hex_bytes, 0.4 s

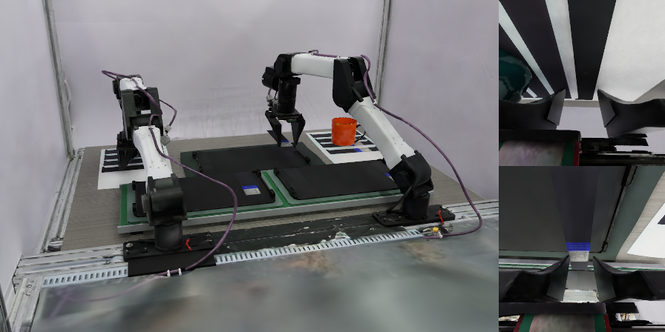R 121 483 1408, -4 99 11, 96 1 27, 51. L -396 539 1372, -1 100 2, 24 2 -97, 68. Camera 565, 0 38 93, 100 0 0

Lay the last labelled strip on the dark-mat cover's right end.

7FB80A8027F37F08038A58008008008008008003B4
